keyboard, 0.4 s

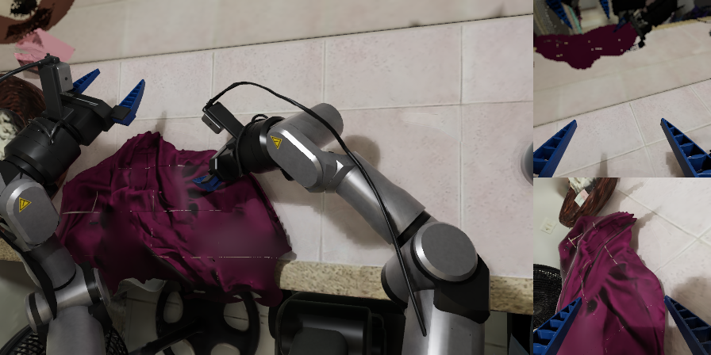R -399 785 102, -85 53 -7, 35 65 68, 101. L -517 626 246, 24 56 79, 96 2 -30, 101. Camera 866, -34 94 9, 94 34 0

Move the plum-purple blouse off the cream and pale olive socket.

R> a2 f6 w23 i2 e1 l3
